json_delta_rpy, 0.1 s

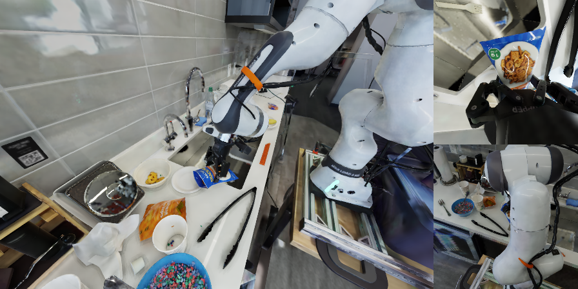R 456 258 60, 11 38 -92, -80 58 15, 83. Camera 272 607 524, 34 -72 -61, -88 -47 5

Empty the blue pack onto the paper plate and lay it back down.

{"arm": {"position": {"x": 11.7, "y": -8.2, "z": -1.4}, "rotation": {"roll": 0.0, "pitch": 0.3, "yaw": 0.2}, "grip": 0.93}}
